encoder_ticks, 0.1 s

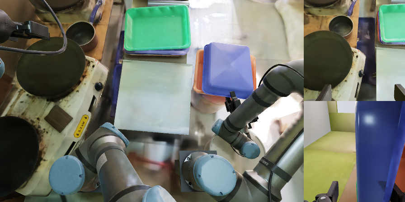R joints -129 -162 -135 -39 218 -76, 373 -437 49, 94 23 24, 25 -3 -97, 72. L joints -46 -55 -111 -86 73 41, 370 287 529, 44 -2 -90, -1 -100 2, 88. Camera 40 -51 945, 31 2 -95, -1 -100 -2
579,200,517,1607,4529,1184,72,1522,1424,787,1067,2879,2515,88

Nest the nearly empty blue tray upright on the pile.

591,182,520,1674,4553,1203,73,1522,1424,787,1067,2879,2515,88
